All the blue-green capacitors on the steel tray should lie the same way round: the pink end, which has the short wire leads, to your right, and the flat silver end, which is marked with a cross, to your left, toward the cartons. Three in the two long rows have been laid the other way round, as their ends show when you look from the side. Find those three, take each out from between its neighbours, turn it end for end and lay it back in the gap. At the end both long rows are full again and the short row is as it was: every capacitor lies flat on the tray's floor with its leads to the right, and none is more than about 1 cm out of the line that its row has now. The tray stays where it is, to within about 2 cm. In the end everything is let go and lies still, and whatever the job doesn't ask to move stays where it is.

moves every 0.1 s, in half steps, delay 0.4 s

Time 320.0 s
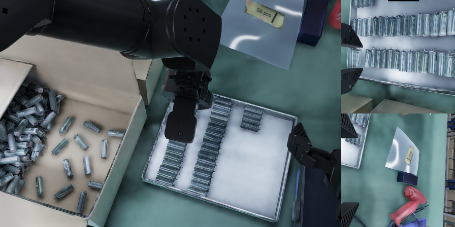C563 R575659325507559581600500492108e565652204 L515686350509596526405500531039e454570309

L504512499492500502490
L504514499492500502490e504546501
L502510501e496546501
L504506499
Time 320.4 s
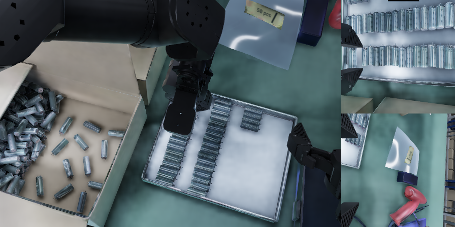C563 R575659325507559581600500492108e565652204 L514689351506598520405500531039e455578309

L506500499
hold
hold
hold
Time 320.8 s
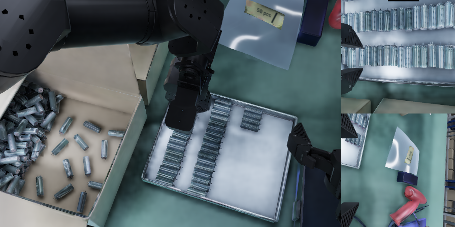C563 R575659325507559581600500492108e565652204 L514691351505598517405500531039e456584309

L501504504
L501506506498502500490
L503510503
L501514504e500528498
L498512500e492528500
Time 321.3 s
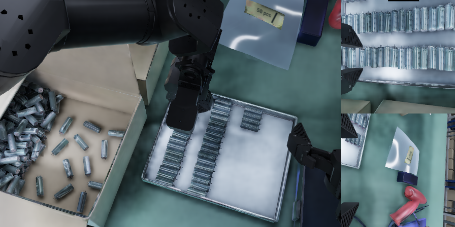C563 R575659325507559581600500492108e565652204 L514691352505598516405500531039e456585309

L503508495
L504502499500498500517
L500500502500498500517
L502500500500500500514
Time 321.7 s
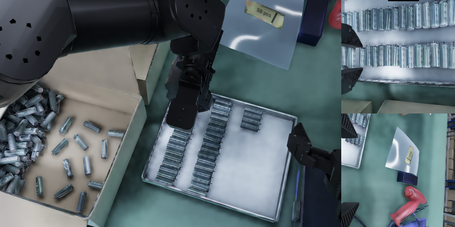C563 R575659325507559581600500492108e565652204 L514694352505599516405500532039e457588309

L502500500500500500506
hold
hold
hold
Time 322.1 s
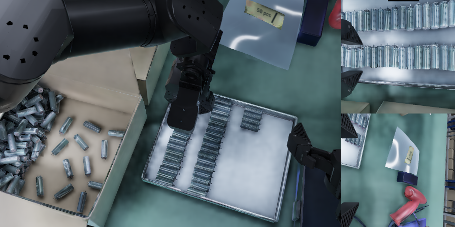C563 R575659325507559581600500492108e565652204 L514694352505599516405500531053e456589309

hold
L498486499
L498470499
L499442488
L502424475e448460515
L506422455e440462515
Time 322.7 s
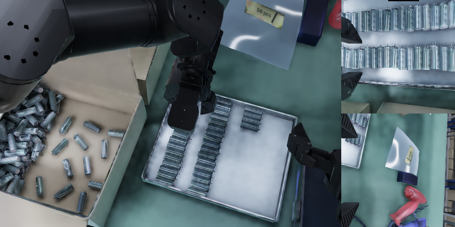C563 R575659325507559581600500492108e565652204 L514693351504599515405499531055e455588309

L510430440
L509440428
L505446427
L502462442
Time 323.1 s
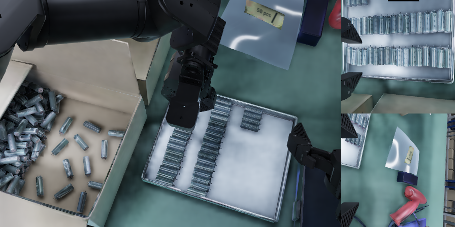C563 R575659325507559581600500492108e565652204 L513681347504599516405499530055e448582311

L501474463
L501484477
L502486483
L501488485
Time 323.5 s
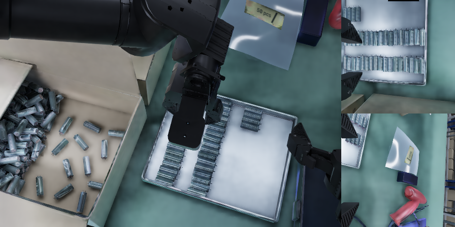C563 R575659325507559581600500492108e565652204 L515671333505599516405500531055e441576312

L500490490
L500490490
L500490490e490506500
L501490489e490508502
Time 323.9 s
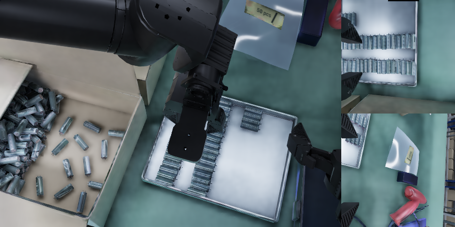C563 R575659325507559581600500492108e565652204 L515669329505599516405499531055e439574312

L502494491
L501496496
hold
hold
